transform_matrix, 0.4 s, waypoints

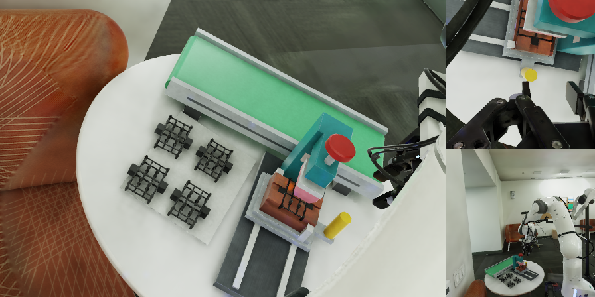R 335 -440 159, 21 15 -97, 88 -46 12, 44. Camera 0 197 702, 52 -50 -69, -30 -86 40
matrix: 0.425 0.881 0.209 0.335 0.876 -0.458 0.151 -0.440 0.229 0.119 -0.966 0.159; gripper: 0.044

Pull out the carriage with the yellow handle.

matrix: 0.546 0.809 0.218 0.351 0.808 -0.577 0.121 -0.456 0.224 0.110 -0.968 0.133
